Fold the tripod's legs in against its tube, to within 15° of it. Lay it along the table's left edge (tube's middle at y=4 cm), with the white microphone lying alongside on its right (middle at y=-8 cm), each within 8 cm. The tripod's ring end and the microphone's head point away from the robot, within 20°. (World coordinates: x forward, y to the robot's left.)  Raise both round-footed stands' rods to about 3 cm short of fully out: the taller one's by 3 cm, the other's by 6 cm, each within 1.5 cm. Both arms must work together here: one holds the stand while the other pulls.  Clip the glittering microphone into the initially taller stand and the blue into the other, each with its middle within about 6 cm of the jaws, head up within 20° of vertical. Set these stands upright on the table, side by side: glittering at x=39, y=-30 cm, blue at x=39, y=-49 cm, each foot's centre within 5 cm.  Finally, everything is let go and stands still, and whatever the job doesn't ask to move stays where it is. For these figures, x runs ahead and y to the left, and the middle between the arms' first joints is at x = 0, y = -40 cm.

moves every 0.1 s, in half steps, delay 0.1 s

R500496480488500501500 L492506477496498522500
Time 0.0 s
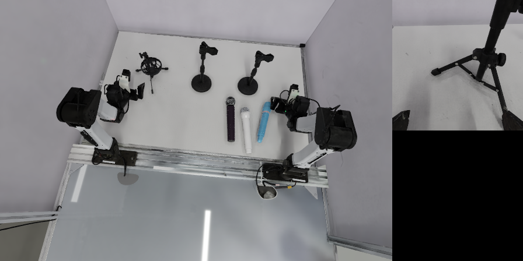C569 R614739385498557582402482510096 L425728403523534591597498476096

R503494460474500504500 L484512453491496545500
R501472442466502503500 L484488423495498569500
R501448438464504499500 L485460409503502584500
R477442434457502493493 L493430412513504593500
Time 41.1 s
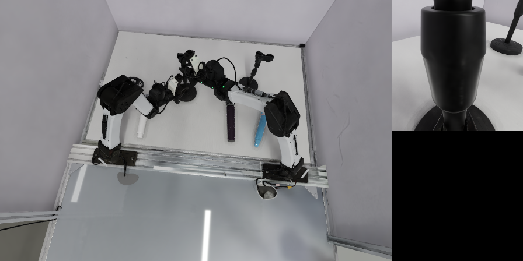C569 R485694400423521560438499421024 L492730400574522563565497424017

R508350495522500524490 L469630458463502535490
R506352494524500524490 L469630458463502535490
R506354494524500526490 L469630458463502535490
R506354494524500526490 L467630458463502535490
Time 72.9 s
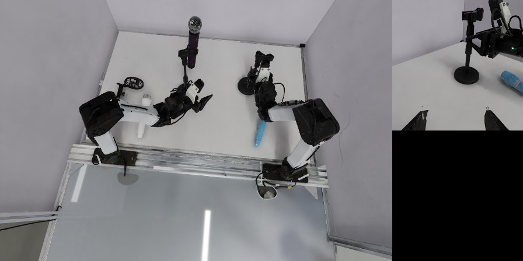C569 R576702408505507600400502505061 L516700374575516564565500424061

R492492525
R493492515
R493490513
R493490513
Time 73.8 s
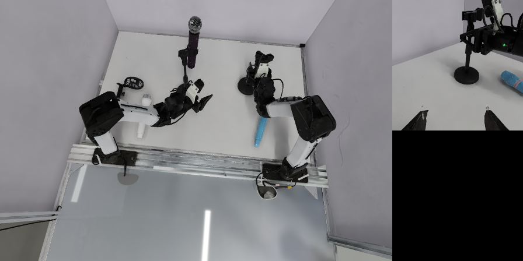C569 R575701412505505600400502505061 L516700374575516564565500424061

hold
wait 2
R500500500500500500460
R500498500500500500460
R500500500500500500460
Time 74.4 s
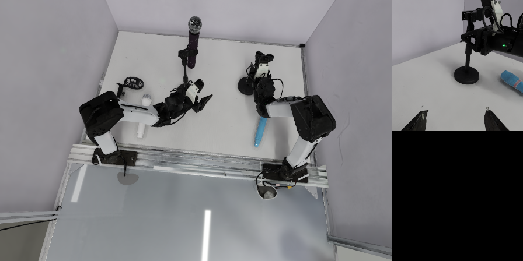C569 R575701412505505600400502505036 L516700374575516564565500424061

R500500500500500500474
R500500500500500500475
R500500500500500500475
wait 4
R500492500496500498490
R502484500492500497490
R496468498490496497490
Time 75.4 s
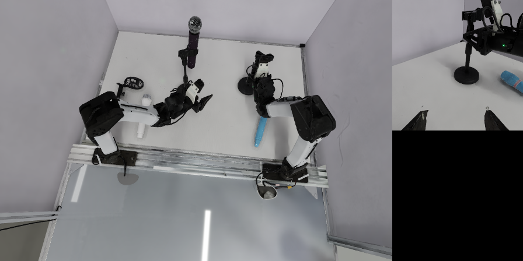C569 R574701413505506600400502504026 L516700374575516564565500424061

R494454494492494497490
R466430481496476500490
R438408471502458504490
R402392455509436507490
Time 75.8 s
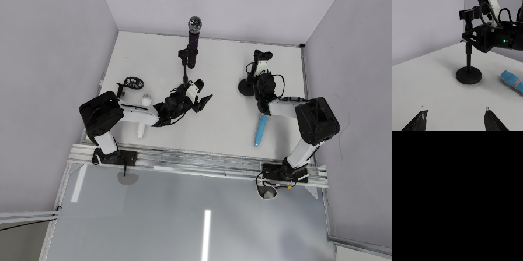C569 R573700412500514599400505499025 L516700374575516564565500424061

R375378444517422513490
R364374434525414516490
R360370429532412520490
R362376426536412521490
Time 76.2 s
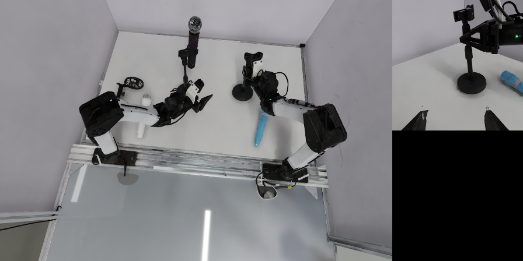C569 R559700406469523592405502468025 L516700374575516564565500424061

R366382426538414523490
R385398437540428523490
R402414449540440525490
R432436471540462523490
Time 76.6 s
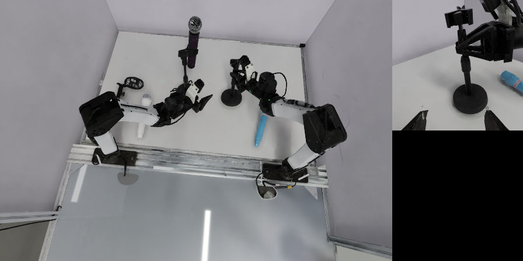C569 R543700397438521575423496437026 L516700374575516564565500424061

R459452487538480519490
R477460492531490516490
R485470489525494512490
R489478487521494510490
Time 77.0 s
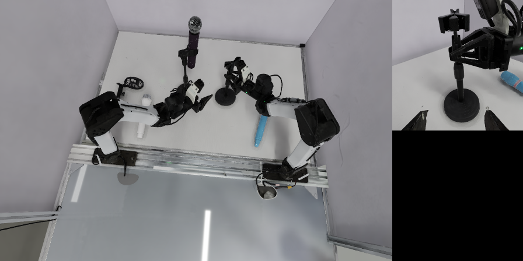C569 R538700397430513570429498429026 L516700374575516564565500424061

R491486485517496511490
R491496483513496509490
R493506483508496505490
R493504483506496506490
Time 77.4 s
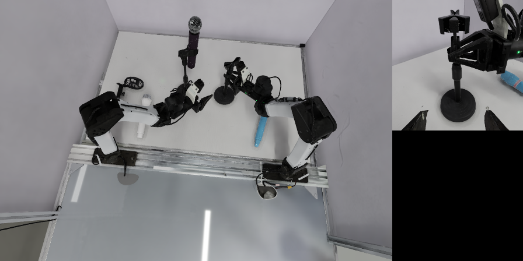C569 R537701397429509570430500429025 L516700374575516564565500424061

R493504483504496504490
R495504482
R495504482
R495504482
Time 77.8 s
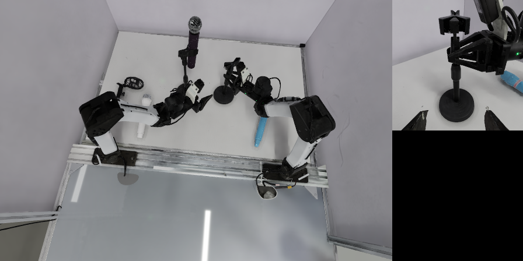C569 R537701398429507570430500429025 L516700374575516564565500424061

R495504482
R495502482
R495502486
R493502490
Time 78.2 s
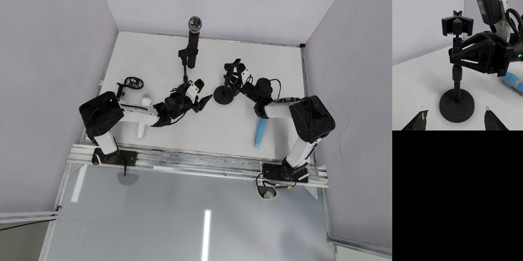C569 R537701396428505570430501428025 L516700374575516564565500424061

R494502494
R496502496
R498502496
hold
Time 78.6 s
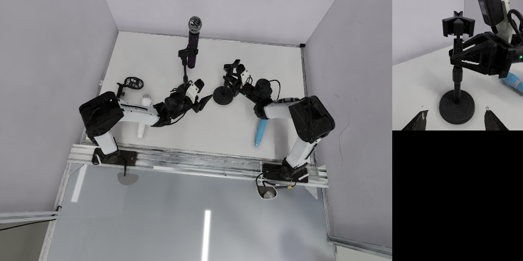C569 R536701396428505569431501428025 L516700374575516564565500424061

hold
L515502507507508491500
L529504512513514481500
L548548528514518479500
L559588542517522481500
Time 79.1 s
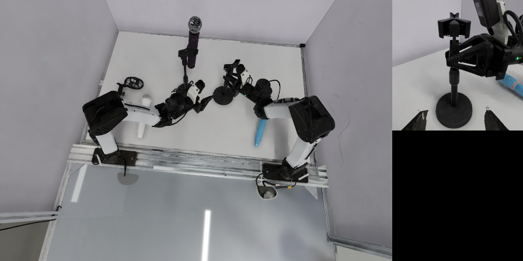C569 R536701396428505569431501428025 L519702374578512562562499422061

L559618560513518487500
L557628564509516491500
L561592561506512496493
L567562561504508498493
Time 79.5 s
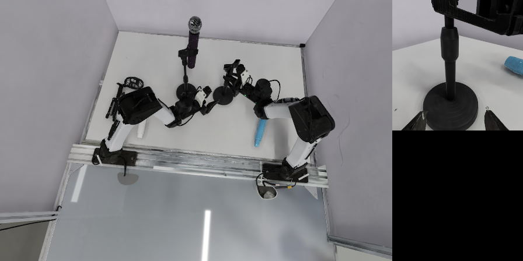C569 R536701396428505569431501428025 L528727383582512556557499418060

L564522555506504498490
L560512553504502500493
L541518543502502502493
L531524536500500504500
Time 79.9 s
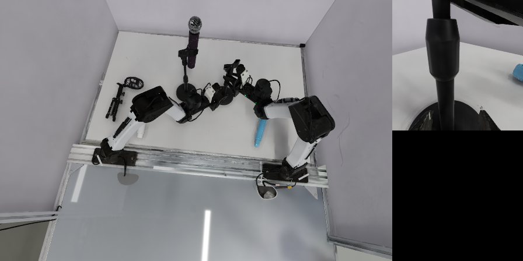C569 R536701396428505569431501428025 L541728390583505555555499416049

L512530523498500506500
L499530518499500508500
L491528513497500508500
L491526511498500506500
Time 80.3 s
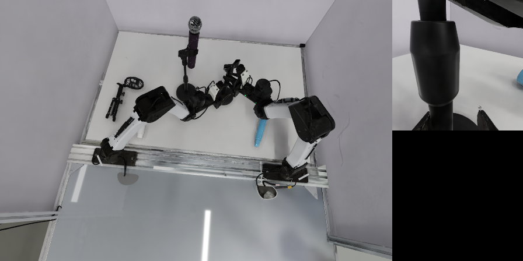C569 R536701395428505569431501428025 L544728393584504555555499416047

L491524511498500506500
L491522511
L491520511
L495516508
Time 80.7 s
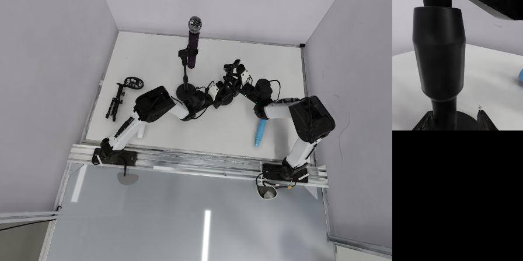C569 R536701395428505569431501428025 L544730393584506555555499416047

L498510502
L502504498
L502498496
L502496498
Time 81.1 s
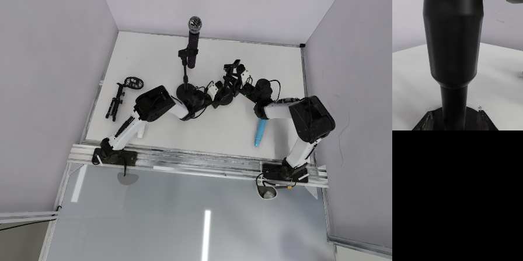C569 R536701395428505569431501428025 L543732394583508555555500416047

L502496498
L502496498
L502496498
L502496498
L502496498
L502496498
L502496498
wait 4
L498496502
hold
L500496502500500500460
L500496500500500500460
L500498500500500500470
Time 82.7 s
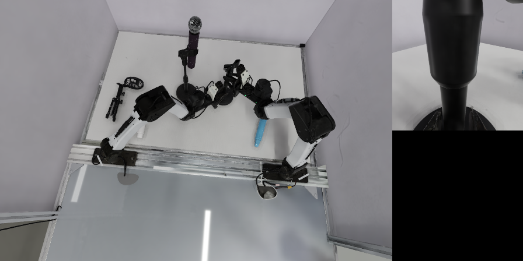C569 R536701395428505569431500427025 L543732394583508555555500416024

L500498500500500500484
L500496500500500498484
L500498500500500500484
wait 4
R500492500 L496516496496500504490
R500484500 L494534494493500509490
R500478500 L489554493489500515490
R500472500 L483572491488500521490
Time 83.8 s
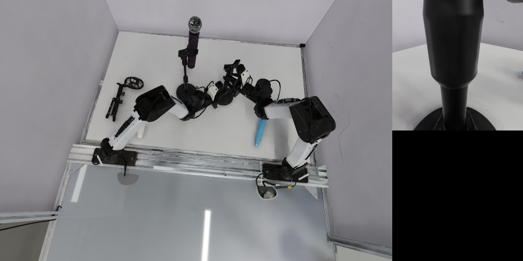C569 R536701395428506569431500428026 L543732394584508554555500416017

R498468502 L479592490484500525490
R498464504 L475610486480498532490
R496462504506500504490 L471630484477498536490
R496458506506500506490 L467648483473498542490
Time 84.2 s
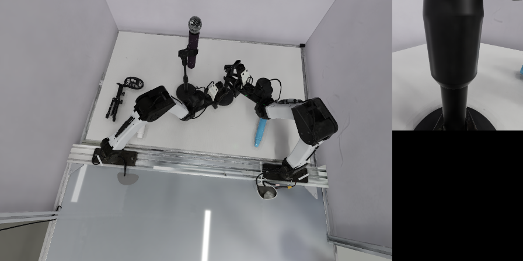C569 R537701394428509569431499428026 L543732394584508553554500416017

R496456506508500505490 L465660483471498544490
R494452506508500505490 L460670481470498547490
R494450506508500505490 L462668481470498547490
R495446508511500507490 L460668481470496547490
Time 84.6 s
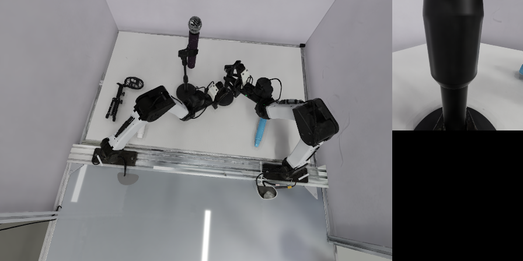C569 R537701394428511569431499428026 L544732393584508553553500415017

R495442508511500507490 L460668481470496547490
R495438508513500507490 L460668481470496547490
R495428508513500509490 L460668481470496547490
R495418508513500509490 L461668483472496546490
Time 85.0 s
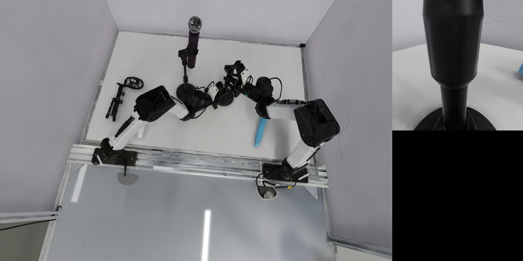C569 R537701394428513568431499428026 L544732393585508553553500415017

R495408508515500511490 L461668483472496546490
R495398508517500511490 L459668483472496548490
R493386511519500513490 L459668483472494548490
R493376511521500514490 L459668485472494548490
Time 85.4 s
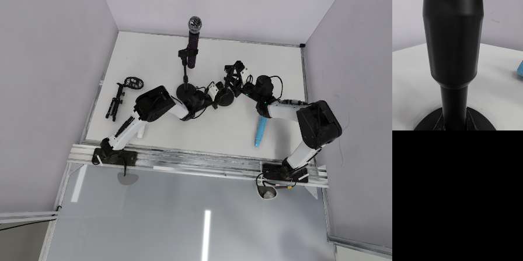C569 R537701394429518568431498428026 L544732393585508552552500415017

R493366511523500516490 L459668485472494548490
R493356513527500518490 L457668487472492548490
R491346513530500522490 L457668487472492548490
R491336515532500524490 L457668487472492548490
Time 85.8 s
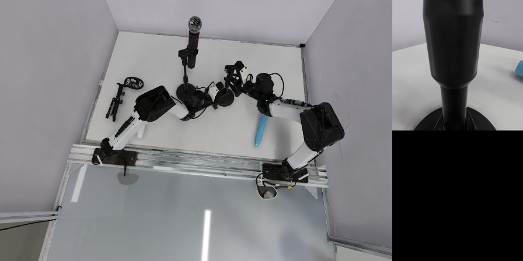C569 R537702393429524567431496428026 L544732392586508551551499414017

R491326515536500525490 L455668489472492548490
R491314515538500525490 L455668489472490548490
R491304515540500527490 L455668489472490548490
R489294517542500529490 L455668489472490548490
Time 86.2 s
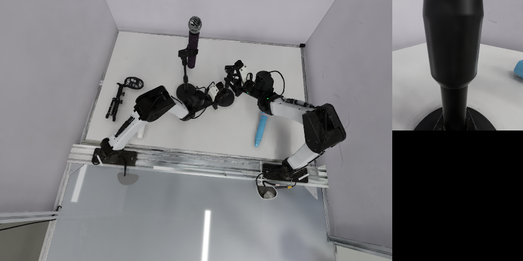C569 R538702393430529565431495428026 L544732392586507550550499414017

R489294517547500532490 L453668492474490550490
R489294519549502534490 L453670494474490550490
R489294519553502536490 L453670494474490550490
R489294519553502536490 L453670494474490550490
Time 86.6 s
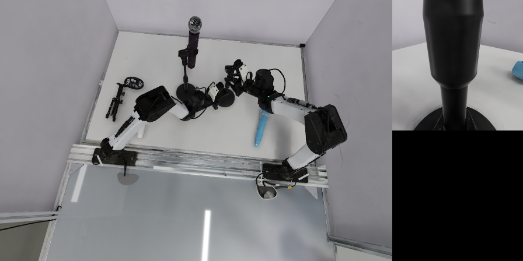C569 R538702393431533564431494428026 L545732392586507550550498413017

R487294519553502536490 L453670494474488550490
R487294519553502536490 L453670494474488550490
R487296519553500536490 L452670496474488550490
R488298521555500536490 L450670498476488552490
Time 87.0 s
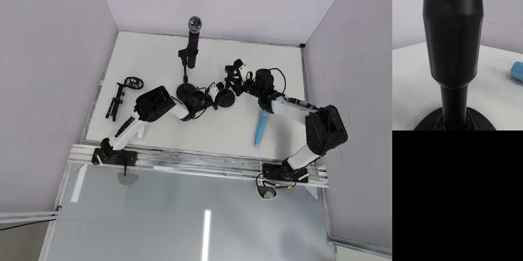C569 R538701392431534564430494429026 L545732391587507549549497413017

R486306521555500536490 L450670500476488552490
R485318519555500536490 L448670500476488552490
R486334521555498534490 L448670500476488552490
R485352519552498530490 L450670500476488552490
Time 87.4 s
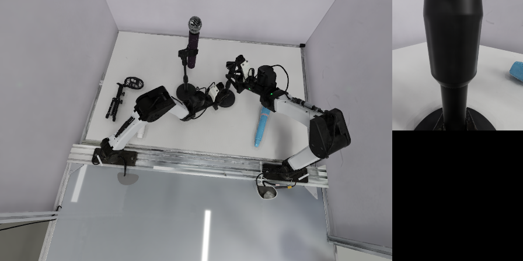C569 R538694393431532565429492430026 L545732391587507549549497413017

R485370517550496528490 L452670496476488552490
R487382513550496524490 L453670494476488550490
R489390511548496522490 L453670492474490550490
R489396509548496520490 L453670492474490550490
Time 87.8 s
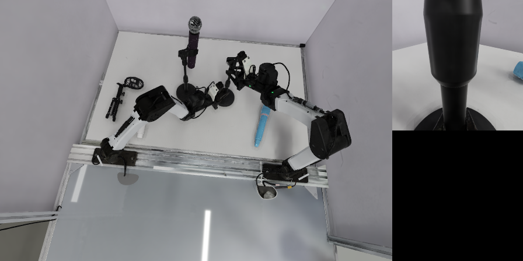C569 R538690394431528567429492430026 L544732392586507550551498414017

R491400509546496521490 L455670489474490550490
R490404507544496519490 L455670487474492550490
R490410507541496517490 L457670487474492550490
R492416507541496515490 L457670487474494550490
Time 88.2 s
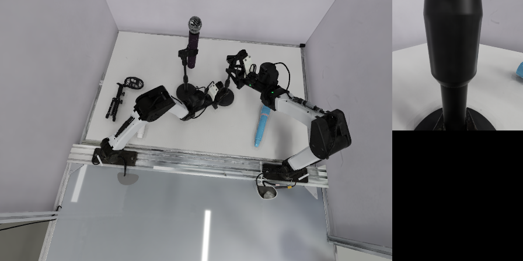C569 R537688395430524568429492430026 L544732393585507552552499415017

R492418507539496515490 L457670485474494550490
R492420505539496513490 L457670485472494550490
R492422505537498513490 L459670483472494548490
R492424505537498513490 L459670483472496548490
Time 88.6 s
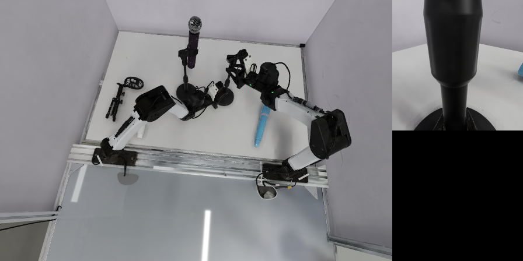C569 R537687395430523568429492430026 L544732393585507552553499415017

R496478502537498513490 L459670483472496548490
R498534498537498513490 L459670483472496548490
R498554498535498513490 L460672481470496549490
R498576500529500510490 L462674479468498549490
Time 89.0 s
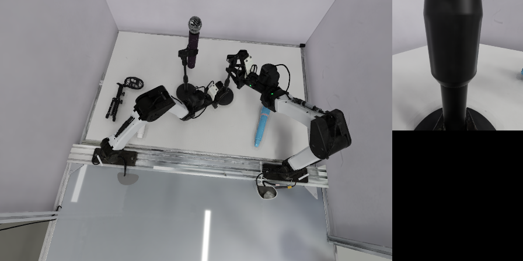C569 R537686394429516568430494429026 L543731394584507554554502416017

R496584502518500503490 L466654479469498541490
R498592498510500497490 L472634478473500534490
R500594494504500494490 L476614478476502530490
R501594492499500492490 L482594479480502524490
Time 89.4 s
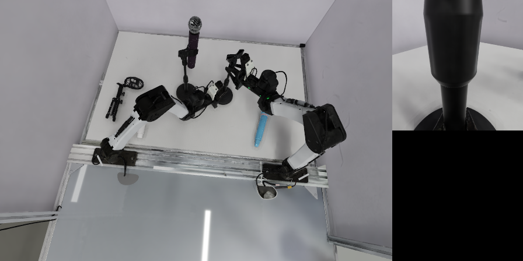C569 R537685396428503570430498428026 L543732395583507556556502417017

R503596492495500490490 L486574481483502519490
R503596492493500489490 L491556485487502513490
R503596492493500489490 L495538484489502509490
R503598492493500489490 L499520486492502503490
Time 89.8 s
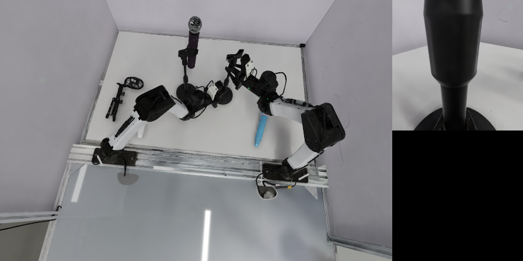C569 R536685396428500569431499428025 L542732395582507556556503417017

R504596494491500489490 L501512486494504500490
R504594496489502487490 L503500488494504496490
R502594496483502485490 L503502488494504496490
R504594498481502483490 L503502488494504496490
